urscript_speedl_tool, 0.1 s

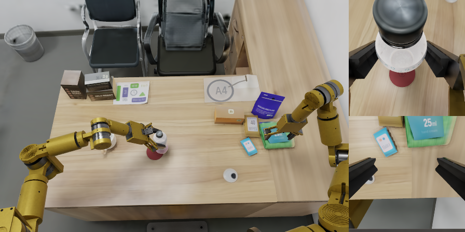R 455 1124 444, 1 100 2, 100 -1 0, 91. L -81 1172 462, 57 81 14, 25 0 -97, 66. Camera 1324, -1 89 45, 100 2 0

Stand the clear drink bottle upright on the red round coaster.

speedl(in_tool([0.000, 0.000, 0.000, 0.00, 0.00, 0.00]), a=5) # right
rq_move(0) # right
speedl(in_tool([-0.081, 0.000, -0.042, 0.00, 0.00, 0.00]), a=5) # left
rq_move(111) # left
